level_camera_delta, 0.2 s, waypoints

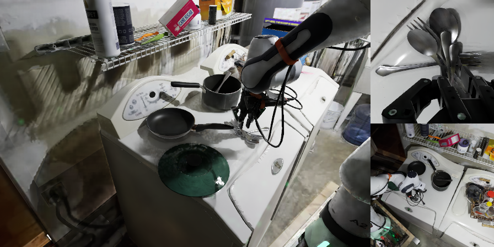R 246 505 696, 0 100 1, -98 0 -20, 27. Camera 548, 1 58 81, 100 -2 0

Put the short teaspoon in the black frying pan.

R499519505499500500499
